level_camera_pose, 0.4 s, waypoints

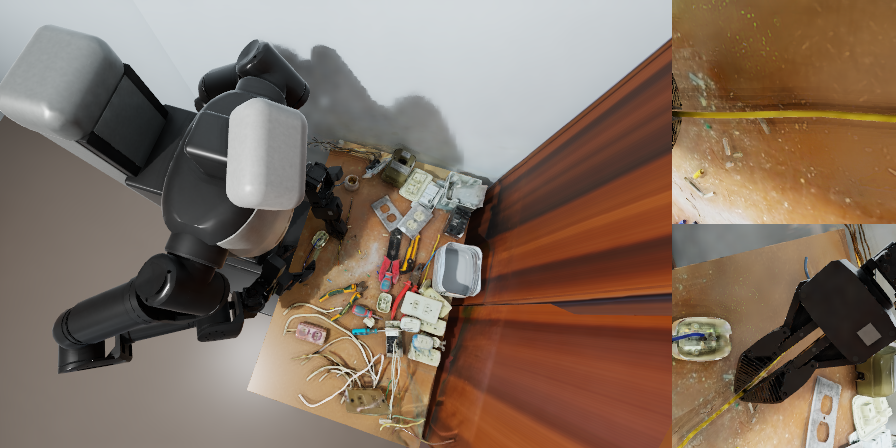R -96 1035 183, 50 62 61, 78 -2 -62, 65. L 18 1096 247, 33 79 -52, 88 -46 -15, 3. Camera 1123, 0 97 26, 100 0 0
R476759296550562561578498438065 L505774312533579448588454485003

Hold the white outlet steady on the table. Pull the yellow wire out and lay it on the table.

L504774312532579448588455485016
